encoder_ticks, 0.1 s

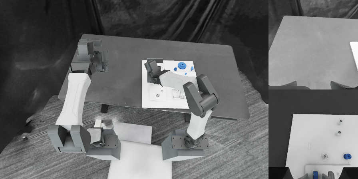R joints 32 108 65 -11 23 24, 390 -62 30, 67 -3 -74, -1 -100 3, 30. L joints 0 73 72 -41 0 1, 342 248 229, 75 -1 -66, -2 -100 -1, 74. Camera -131 50 871, 47 1 -88, 1 -100 -1
2413,3273,2788,1925,2304,2324,30,2044,2879,2871,1585,2053,2059,74

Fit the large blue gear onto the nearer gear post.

2413,3231,2793,1922,2314,2323,29,2044,2879,2871,1585,2053,2059,74
